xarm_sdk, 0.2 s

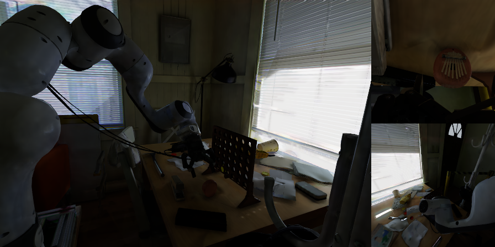R 545 184 72, 3 -66 -75, 100 1 3, 88. Camera 188 -392 430, 41 89 -21, 91 -42 2
arm.set_servo_cartesian([545.3, 183.8, 72.4, 177.9, 41.0, 89.5])
arm.set_gripper_position(850)

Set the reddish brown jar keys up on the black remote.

arm.set_servo_cartesian([545.3, 181.5, 71.4, 179.8, 42.4, 91.2])
